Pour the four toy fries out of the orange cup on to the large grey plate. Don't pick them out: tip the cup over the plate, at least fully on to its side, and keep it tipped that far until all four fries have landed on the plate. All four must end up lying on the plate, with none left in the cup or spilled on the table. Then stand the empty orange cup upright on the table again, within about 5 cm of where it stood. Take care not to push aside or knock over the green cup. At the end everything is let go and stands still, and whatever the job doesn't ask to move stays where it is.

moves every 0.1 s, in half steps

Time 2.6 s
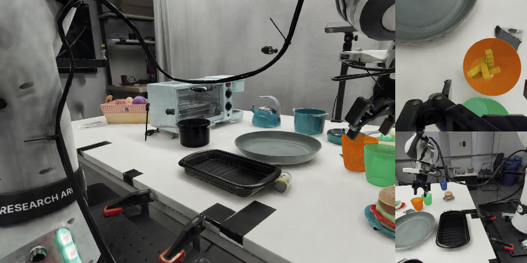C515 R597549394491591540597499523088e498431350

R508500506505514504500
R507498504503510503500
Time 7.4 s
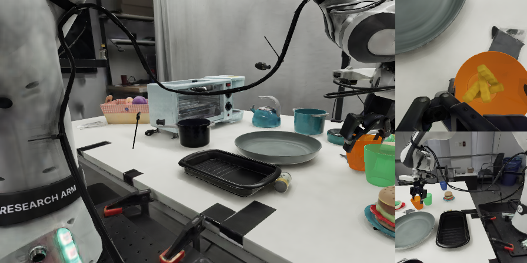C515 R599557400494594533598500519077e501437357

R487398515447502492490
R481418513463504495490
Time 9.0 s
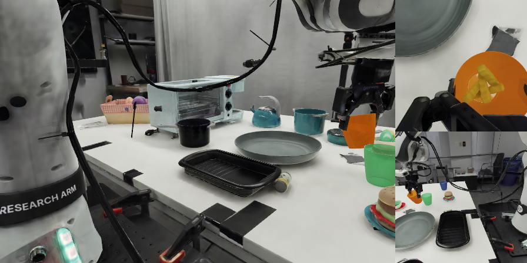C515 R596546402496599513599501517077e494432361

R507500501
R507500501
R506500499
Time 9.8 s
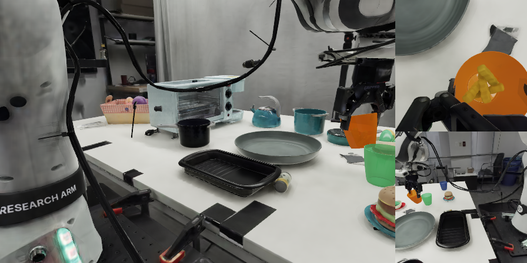C515 R597546402498599511598500518077e493431361

R445490525457492485490
R425482534446492481490
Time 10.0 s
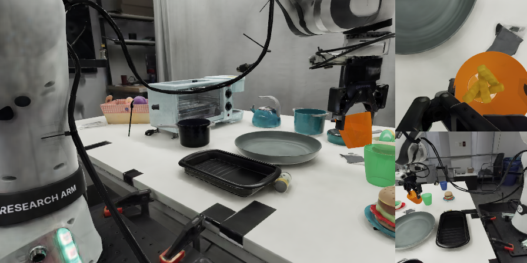C515 R593546404501600500598499521077e490431364

R412474537435490475490
R408468533429490472490
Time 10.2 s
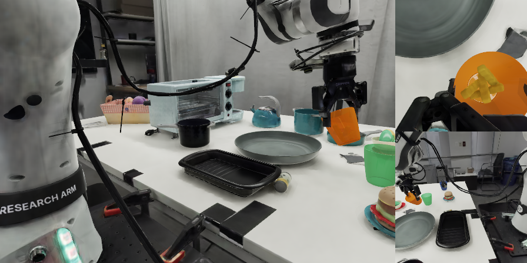C515 R587544408508598484597496525077e485429369

R411464522425490471490
R420460514422490469490
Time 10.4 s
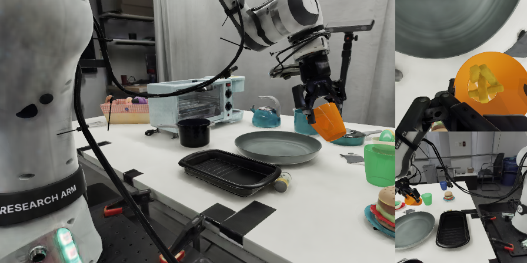C515 R579542411516593466595495530077e478429374

R435458509420490468490
R448460509420488468490
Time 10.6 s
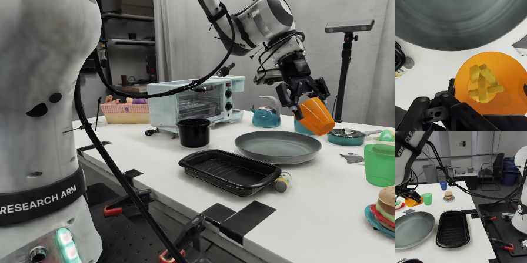C515 R573539412524583449594494534077e473429379

R464466509417488468490
R479470513414488465490
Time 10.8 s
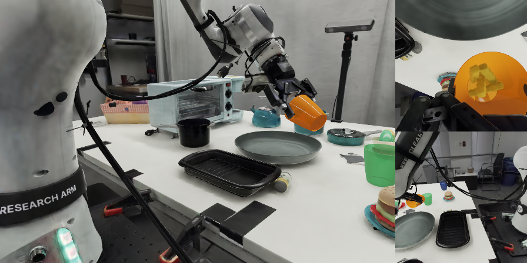C515 R567537412531570435592495539077e469432384

R494476516419490466490
R503480518424490466490
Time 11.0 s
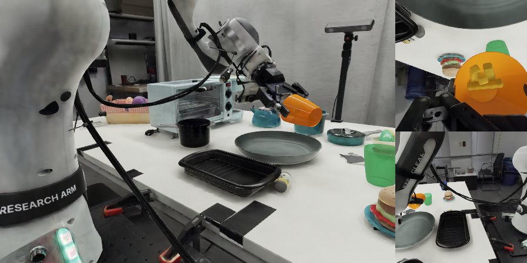C515 R565536412538553424590497543077e466438391

R514484517433490468490
R518484515441490471490
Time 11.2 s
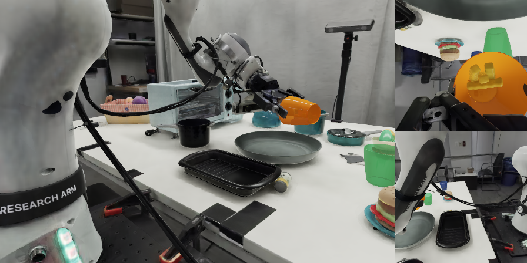C515 R565536412543538418589498546077e464444397

R520484514452492476490
R518484515460494480490
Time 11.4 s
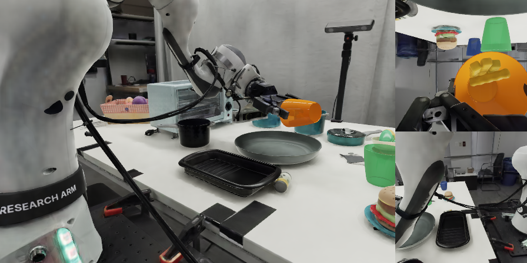C515 R565537412547527416587500549077e463450400

R516482516473498485490
R512482517483500489490
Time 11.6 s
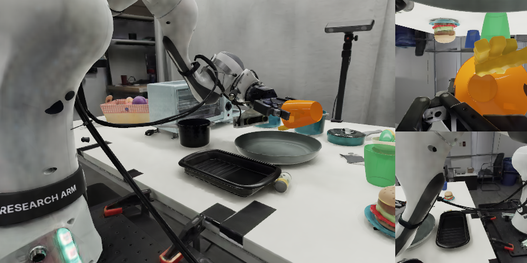C515 R566537412548520415587500549077e463453402

R509480518491500492490
R507480516494500495490
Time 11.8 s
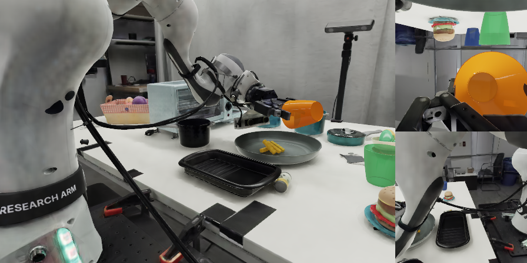C515 R567537412548519415587500549077e463454403

R504480517494500495490
R501482514494500495490
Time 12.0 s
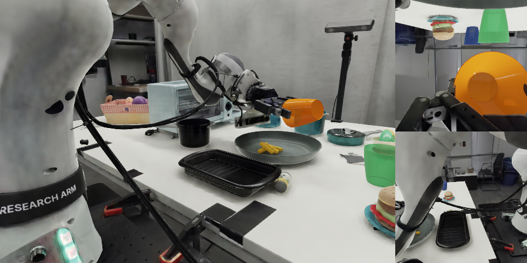C515 R567536413548518414587499549077e463455403

R503488513494500498490
R501494508
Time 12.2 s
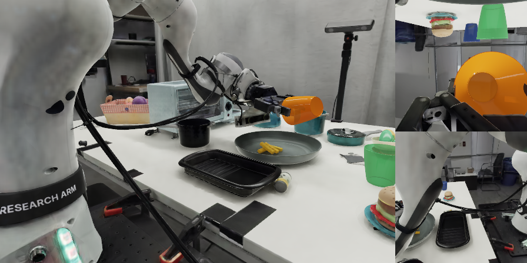C515 R567534414549517414587498549077e462456403

R502500504
hold
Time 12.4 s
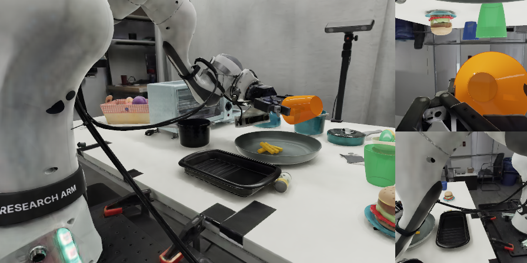C515 R567534414549515414587499549077e462457404

hold
hold
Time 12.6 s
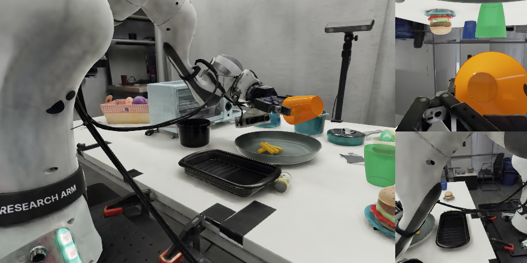C515 R568534414549515414587499549077e462457404

R497502497
R496502499
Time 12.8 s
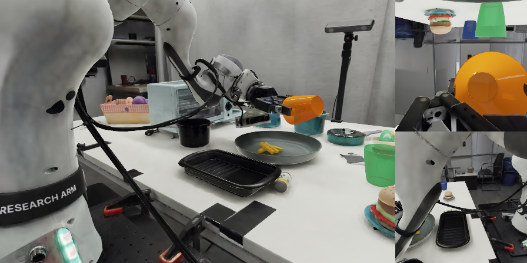C515 R568534414549515414587499549077e462457404

R496502499
R496502499
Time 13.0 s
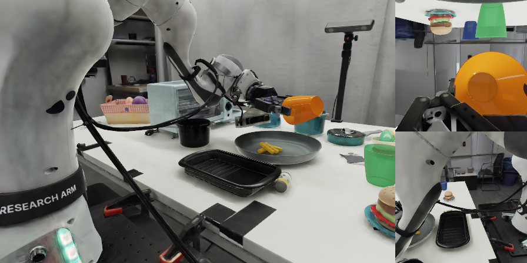C515 R567534414549515414587499549077e462457404

R497500497
hold
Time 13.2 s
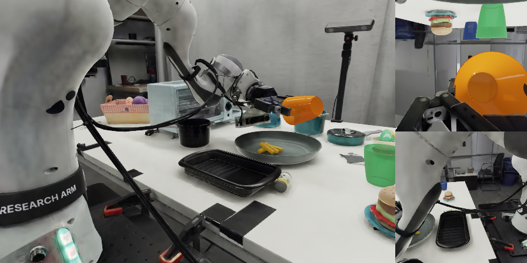C515 R567535414549516414587500549077e462457404

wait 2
R504504495512502505490
R508508494522502508490
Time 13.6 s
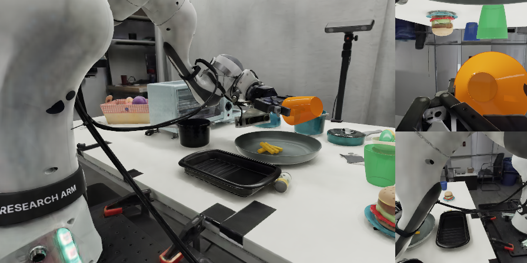C515 R567535414548517414588499548077e462457404

R517518488543504515490
R526526485556506520490
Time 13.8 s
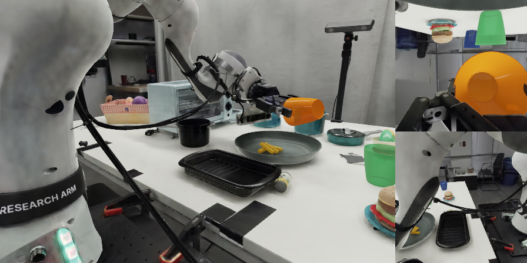C515 R569536414546526415588498547077e464454402

R528532479570508525490
R526536475578508528490
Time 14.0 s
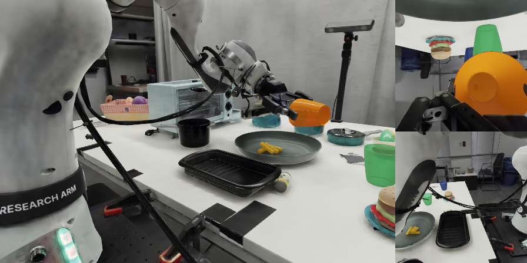C515 R573538413542542419590495544077e467449398

R522536477585508532490
R516534477588508534490
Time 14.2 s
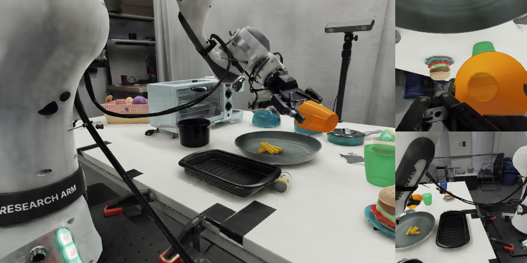C515 R576541411536560429591493540077e471442392

R511524481591508534490
R508516481590508533490
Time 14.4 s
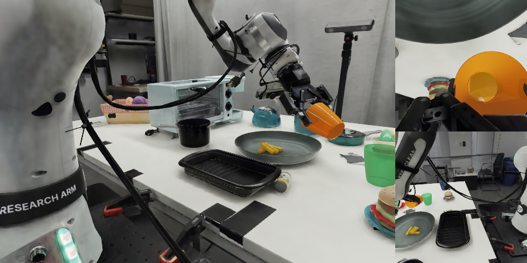C515 R580543410529577443593492536077e475435384

R506508484588508532490
R504504485588508532490
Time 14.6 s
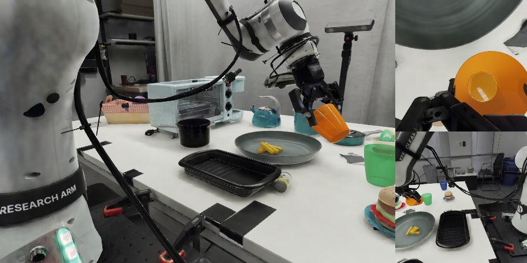C515 R582544408520590462595492531077e478430376

R505504488585508529490
R507502488582508526490
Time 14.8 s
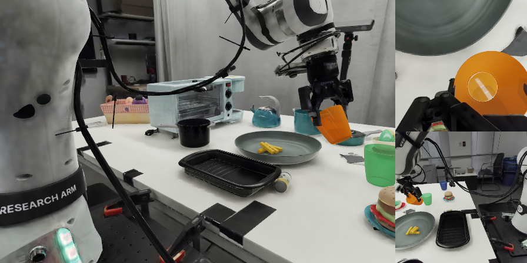C515 R584544407511598482596494527077e481427369

R507502488576508524490
R509502489570508522490
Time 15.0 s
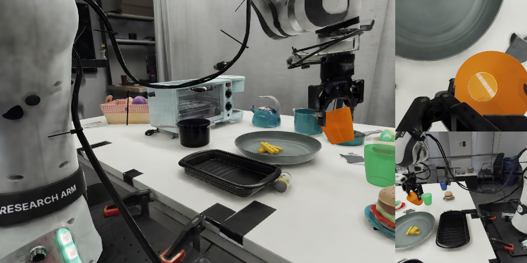C515 R586544406504600502597495524077e484425363

R508508491563508521490
R509514492557508519490
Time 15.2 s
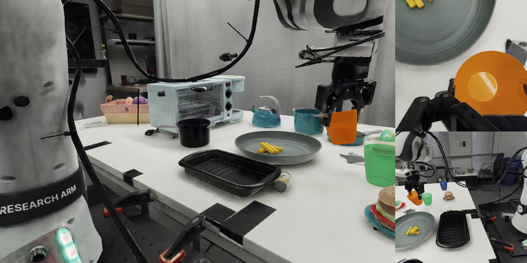C515 R588543405499598519598497521077e487425358

R507528495548506517490
R505540494543506517490
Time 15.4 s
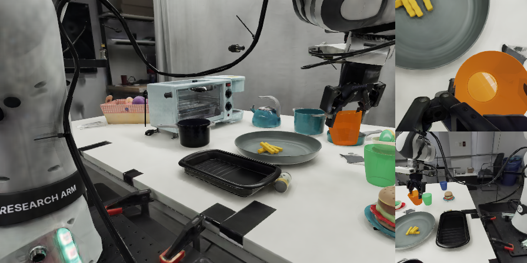C515 R589544404496595532598497519077e490425355

R505554497530504514490
R507562498522504511490
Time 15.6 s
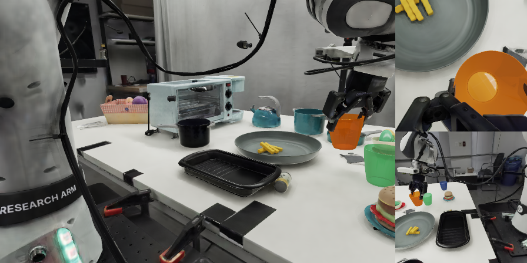C515 R589546403494592540598499518077e492427353

R510564500512502507490
R509562502505500507490
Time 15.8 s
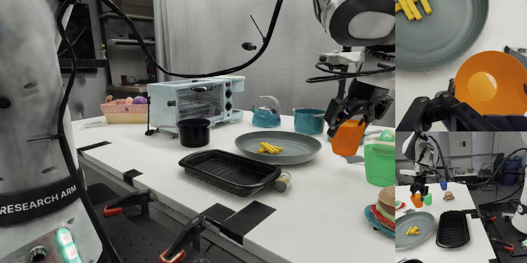C515 R589550403493590543598499518077e495429352

R509558502499500504490
R507554504
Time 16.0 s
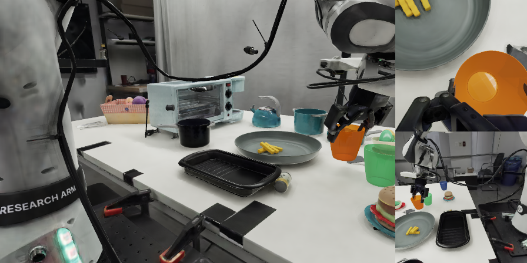C515 R589553403492590542598500519077e496430353

R506548502
R507544501
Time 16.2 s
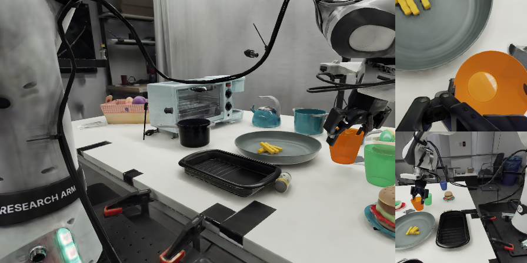C515 R589555403491590542598501519077e497432353

R507536498
R507530498
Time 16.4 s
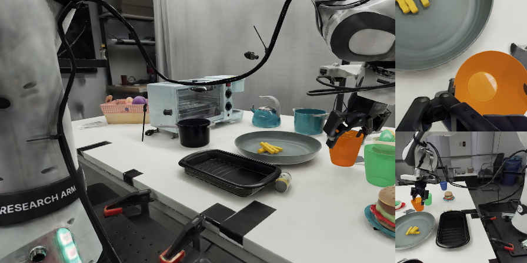C515 R589557404491590542598501519077e498432354

R507524498
R507522498
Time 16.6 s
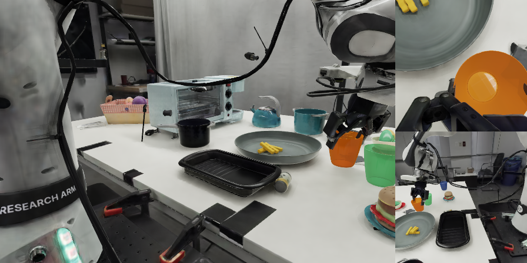C515 R590557404491590542598501519077e498433354

R507520498
R505520497
R505518497
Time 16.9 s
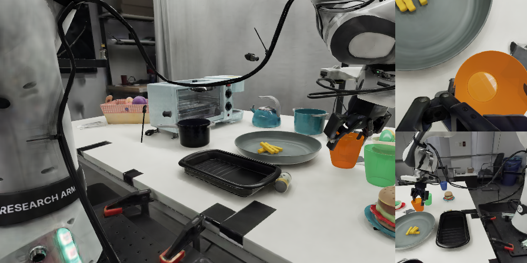C515 R590558403491590542598501519077e499433354

R504514498
R503506500
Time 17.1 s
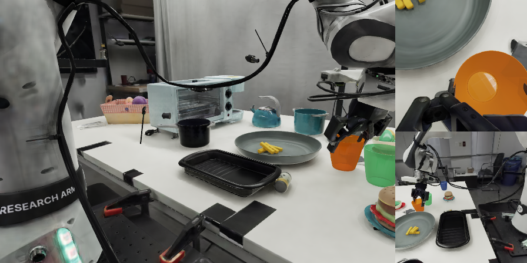C515 R590559403492590542598501518077e499434354

hold
hold
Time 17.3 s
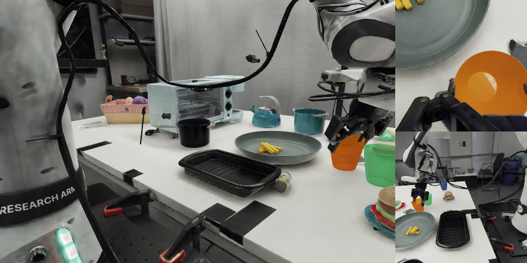C515 R591559403492590542598501518077e499434354

hold
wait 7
R498502499498502499514
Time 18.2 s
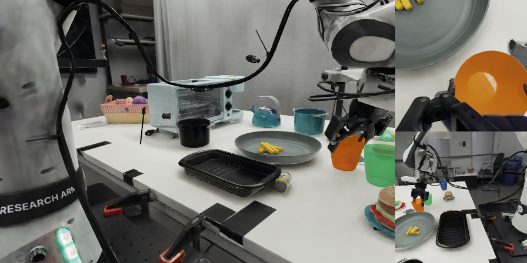C515 R591559403492590542598501518077e499434354

R498500499498500499510
R497498497498500499510
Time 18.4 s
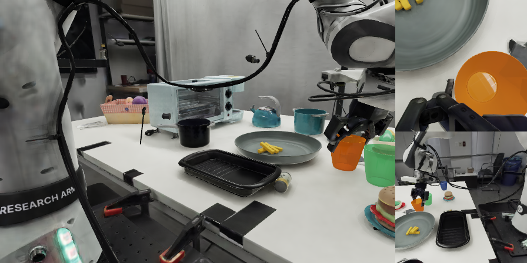C515 R591560403492590542598501518085e499434354

R497496495500500500505
R499474486
